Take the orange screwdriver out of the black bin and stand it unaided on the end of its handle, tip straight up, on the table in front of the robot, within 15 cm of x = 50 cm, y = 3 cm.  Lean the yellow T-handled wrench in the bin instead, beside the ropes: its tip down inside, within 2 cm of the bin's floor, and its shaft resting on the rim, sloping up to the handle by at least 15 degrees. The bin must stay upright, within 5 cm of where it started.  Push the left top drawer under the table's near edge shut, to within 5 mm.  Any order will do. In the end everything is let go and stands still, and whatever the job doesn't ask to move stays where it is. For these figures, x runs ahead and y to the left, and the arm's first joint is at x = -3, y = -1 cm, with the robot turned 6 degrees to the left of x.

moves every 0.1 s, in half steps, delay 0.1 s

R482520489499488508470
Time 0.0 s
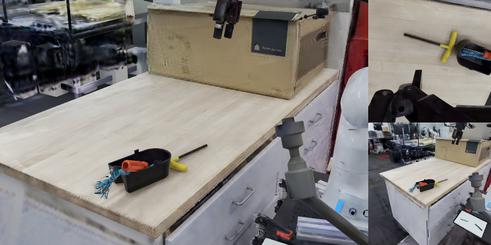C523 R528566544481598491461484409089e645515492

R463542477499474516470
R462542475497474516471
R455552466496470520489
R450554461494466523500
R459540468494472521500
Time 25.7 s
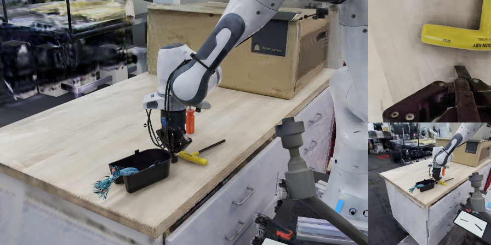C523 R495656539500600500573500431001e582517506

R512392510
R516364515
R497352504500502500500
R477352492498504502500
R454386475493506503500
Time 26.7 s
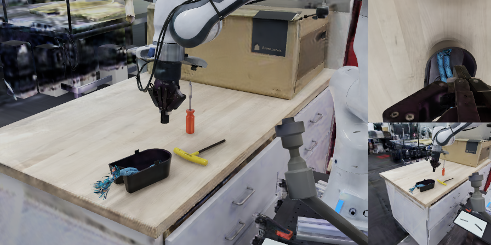C523 R488620530493599488573497432001e600511509

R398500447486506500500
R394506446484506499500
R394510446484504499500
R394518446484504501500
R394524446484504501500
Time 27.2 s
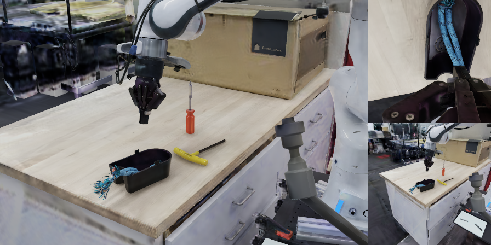C523 R474616519488596476571491430001e591513506

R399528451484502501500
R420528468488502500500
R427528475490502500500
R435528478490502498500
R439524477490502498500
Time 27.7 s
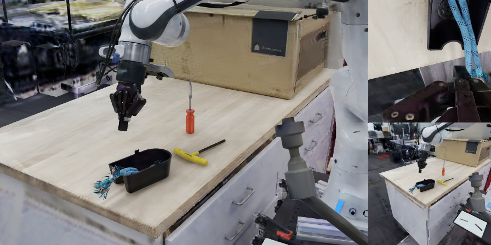C523 R462617510484593466570487430001e582517505

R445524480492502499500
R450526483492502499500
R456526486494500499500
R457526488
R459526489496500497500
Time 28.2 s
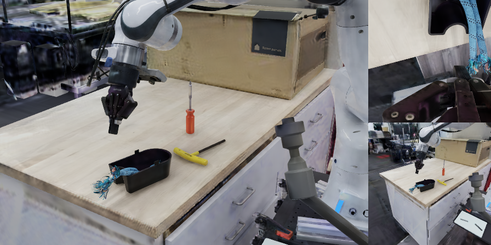C523 R456618506482590461570484430001e578519504

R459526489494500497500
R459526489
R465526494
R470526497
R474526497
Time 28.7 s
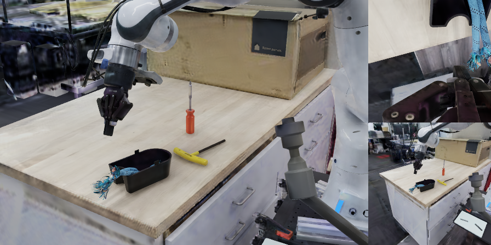C523 R453618504481589459570483431001e576520504

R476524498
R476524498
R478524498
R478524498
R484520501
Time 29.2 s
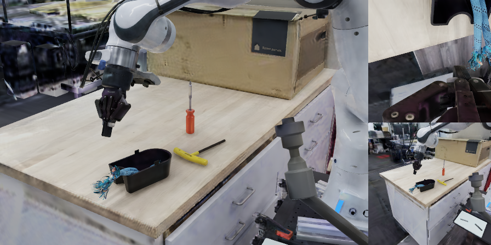C523 R452619504482589459570482431001e574521504

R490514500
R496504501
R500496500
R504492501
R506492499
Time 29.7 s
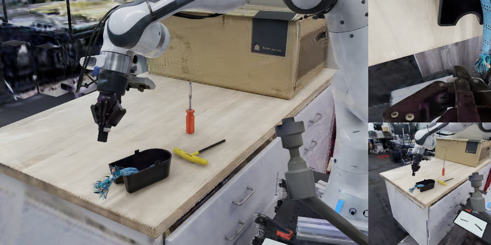C523 R449622504483590459570481431001e570523504

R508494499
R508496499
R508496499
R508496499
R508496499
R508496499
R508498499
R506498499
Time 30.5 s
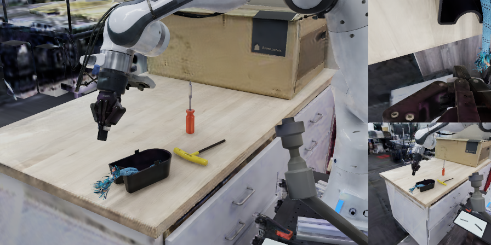C523 R450621504483590459570481431001e571523504

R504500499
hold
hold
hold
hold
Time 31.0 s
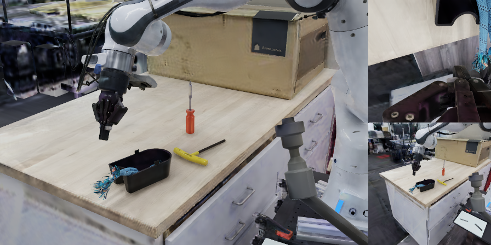C523 R451621504483589458570481431001e572522504

hold
R523506518509500497536
R547512535517498495536
R566514550523498494534
R577514556525496494521
R583512558523496494508
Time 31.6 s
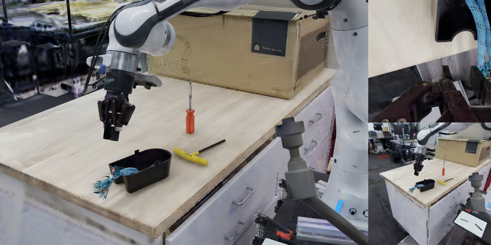C523 R456623509486592463570483430033e574521504

R584512556521496496500
R583512558519498497500
R583512559519498497500
R581512557517496497500
R581512557517496497500
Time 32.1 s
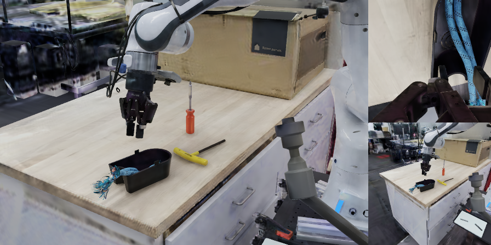C523 R471626519490596473570487429037e583516506

R581512559514496499500
R579510559514496499500
R581510561514496499500
R580508563516494499500
R578508563516494501500
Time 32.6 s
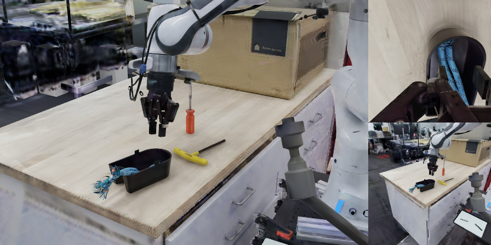C523 R485629529494598479570489429037e592513508

R578506563516494499500
R578506563518494499500
R573504560518494499500
R551500544514496500500
R544498538514496499500
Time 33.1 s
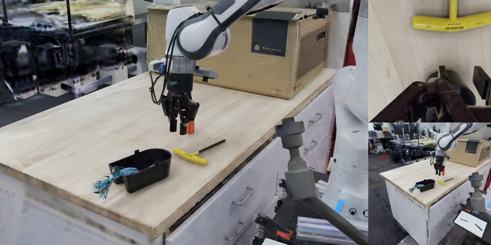C523 R500632539497599487571493430037e600511510

R536498537516496499500
R532498536516496499500
R529498534516496499500
R523496531514496500500
R519494528512496500500
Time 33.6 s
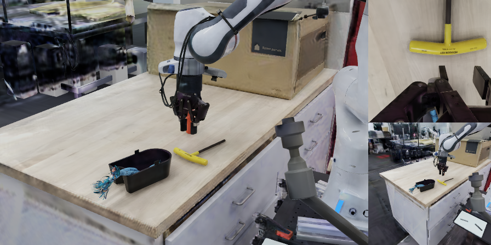C523 R507633543500600493572495430037e605510511

R515494527512498502500
R515494527512498502500
R515494527512498502500
R514492525510496502500
R508490522510496502500
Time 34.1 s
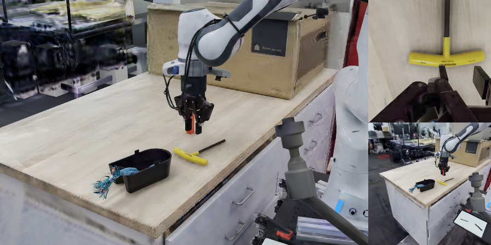C523 R510634546501600496572497430037e607510511

R503490519508498501500
R499490516508498501500
R497490516508498503500
R497490516508498503500
R498490514508498503500
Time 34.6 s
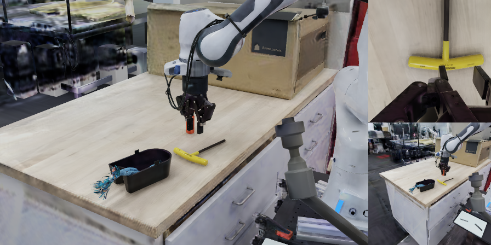C523 R511634547501600498572498431037e608510511

R500490510
R499494506
R500496502
hold
hold
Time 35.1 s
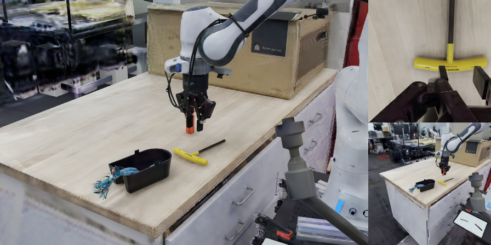C523 R511633548500600500572501431037e609509511

hold
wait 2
R500532502
R500562502500498498500
R500566502
R497584504
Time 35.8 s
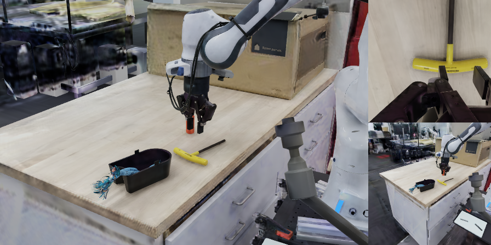C523 R512635548499600501573502431037e608510511

R493596505
R489582504
R489580504
R487574504
R487564504
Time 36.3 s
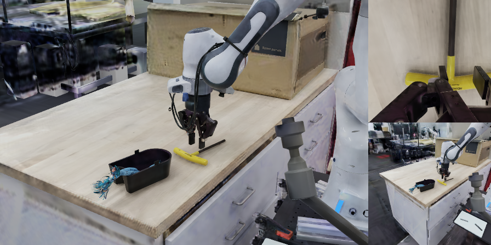C523 R512648548500600502572502431037e600511511

R489556504
R491540504
R491528504
R491518504
R491514504
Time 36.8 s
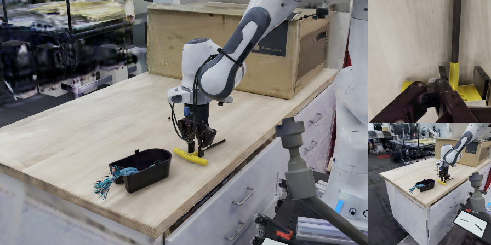C523 R512654548500600502573501431037e594512511

R489514504496498501464
R489514504496498501464
R491512504496498499466
R493510505498498498483
R495510505498500498490
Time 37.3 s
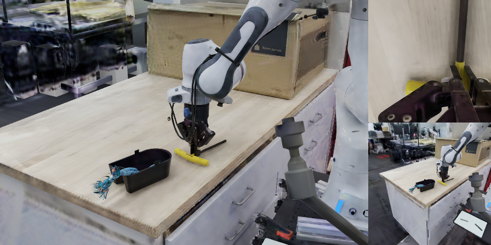C523 R511655548499600500573501432011e593513511

R497510504500500498490
R500510502501500496490
R502510502
R502510502
R502510500
R502510500
R495478495
R487446492
R464410473498500498490
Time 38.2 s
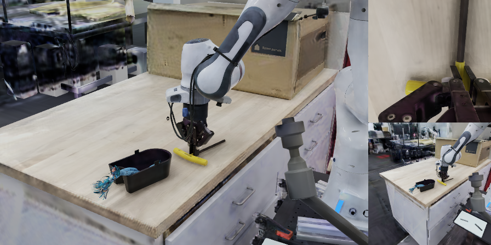C523 R511654548499600500573501432011e593513511

R444378460
R427364442493502503490
R419360429489504504490
R414370422484506507490
R409382417480508509490
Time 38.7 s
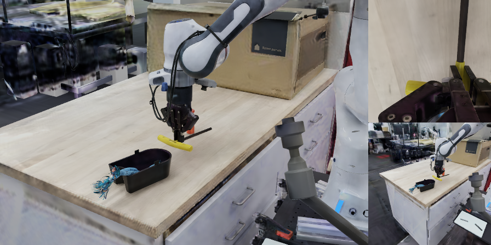C523 R497638540499600496574498433011e595512509

R416406424481508507490
R423426431481508505490
R426444438481508503490
R445464458487506502490
R442474459487504502490
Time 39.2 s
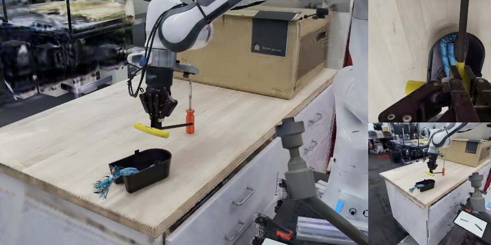C523 R481623526492598482572493431011e592513508

R435478454486504501490
R426476446483504503490
R441476457487502502490
R439480457485502503490
R435484452483502503490
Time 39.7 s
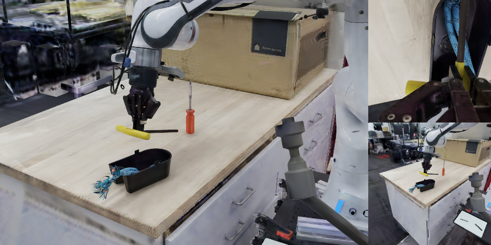C523 R470623518489596475571490430011e585515507

R430484449483502505490
R442484459487500504490
R447484464487500502490
R455482470487500502490
R458480474489502502490
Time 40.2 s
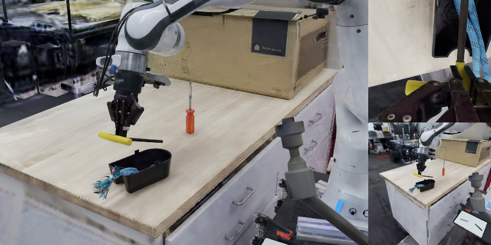C523 R460624510486593466570485430011e578519506

R463480479489502502490
R471478481491500503490
R477478484491500503490
R480476486494500501490
R482476487494500501490
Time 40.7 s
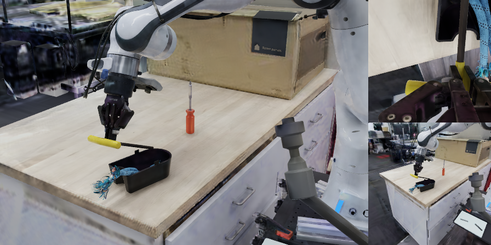C523 R454625506484591462570483430011e573521505

R482476487
R482476487494500501490
R488476490
R491476492
R497476495
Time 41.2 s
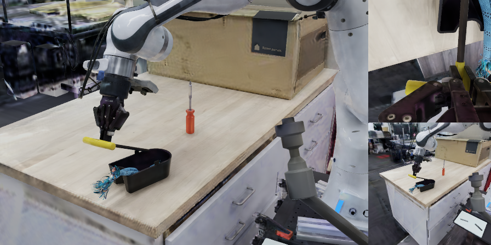C523 R451625504483590460569482430011e571523505

R498476498
R498474498
R498474498
R498478498
R500484498
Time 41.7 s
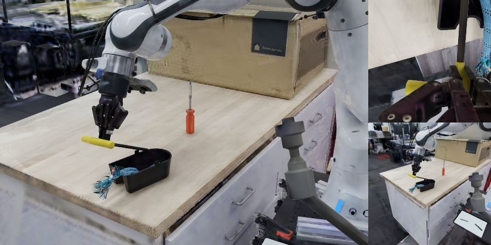C523 R450623504483590459570482431011e571523506

R504490499
R506496499
R506498499
R506498499
R506498499
R506498499
R506498499
R506498499
R506498499
R506498499
R504498499
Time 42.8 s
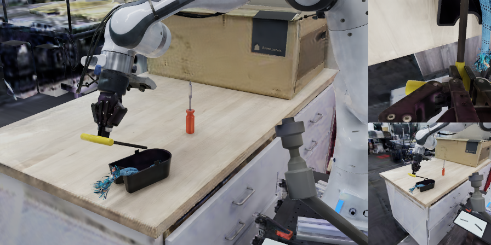C523 R450622504483589459570481431011e571523506

hold
hold
hold
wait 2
R500526500
R500548502
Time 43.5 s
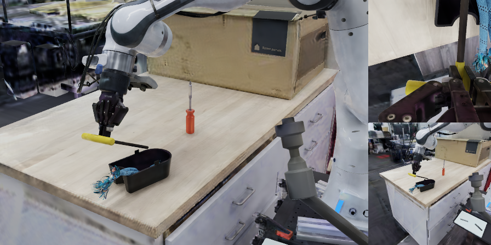C523 R451622504483589458570481431011e572522506

R498550502
R491556503502498502490
R486558501501496504490
R481558503501494506490
R481548505501494506490
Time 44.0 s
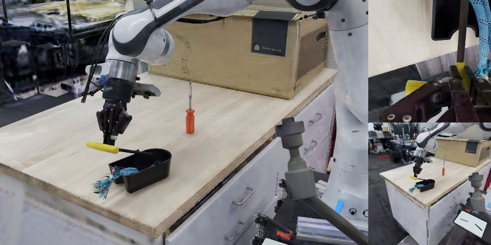C523 R453628503484590458569480430011e571523506

R481544507501496506490
R481538507501496506490
R481534507501496506490
R481534505501496504490
R481530507
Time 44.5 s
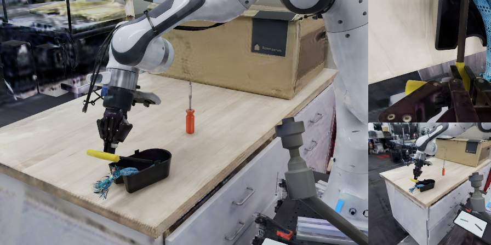C523 R453633503484590459569480431011e569524505

R481532507501496504490
R481532507501496506490
R481530507501496506490
R481526507501496506490
R482520507
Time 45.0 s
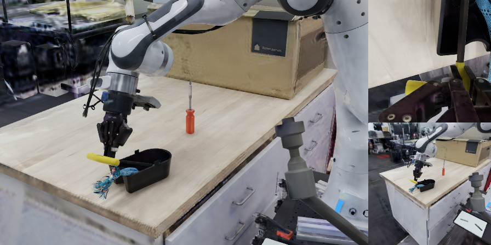C523 R453636503484590459569480431011e568525505

R482520507501496506517
R482520507501496506517
R482520507501496504517
R486518508500498502506
R489514506
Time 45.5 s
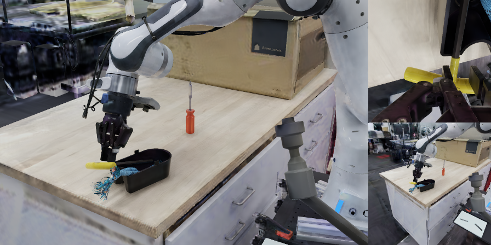C523 R452637504483590459570481431028e567525505

R487506504
R490500500
R492496499
R496496497
R500496498
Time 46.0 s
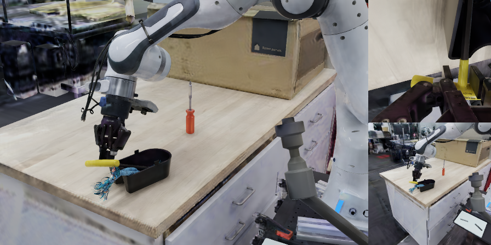C523 R451639504483589459571482432028e566527506

R504498499
R504500499
R504500499
R504500499
R504500499
R504500499
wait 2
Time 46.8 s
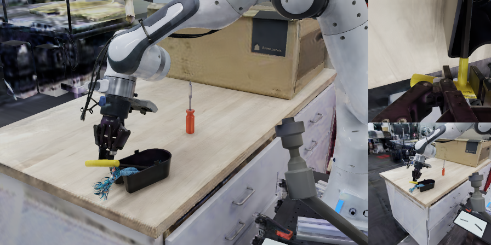C523 R451639504483589458571482432028e566526506

hold
R508472514
R512446524
R526410535504506501473
R544380540508510501473
R569392514514522500476
R592418484520532502492
R588456473518526501500
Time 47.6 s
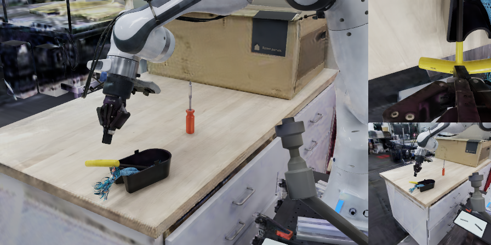C523 R452624509480590461565483426000e573522507

R595480456522530502500
R598490454526534503500
R577494469522528502500
R582492460521530506500
R587490459523534506500
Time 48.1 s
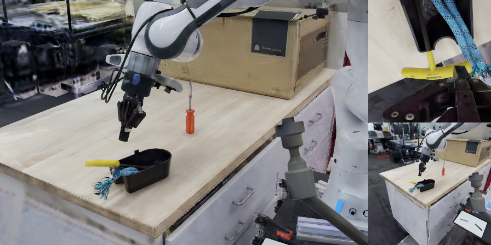C523 R464621502474594477548492413000e590514503

R570490470519526505500
R577492457519528507500
R581494456521532508500
R565494467517526509500
R571500458517528509500
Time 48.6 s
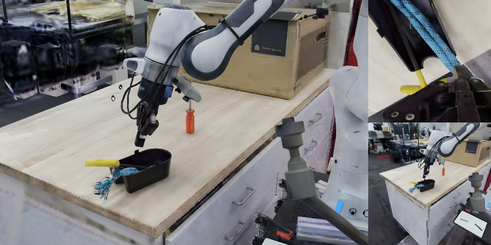C523 R475622495471596495527503404000e600510503

R576504459519530509500
R560502470517524509500
R565508465517526509500
R569514468521530510500
R559510478517524507500
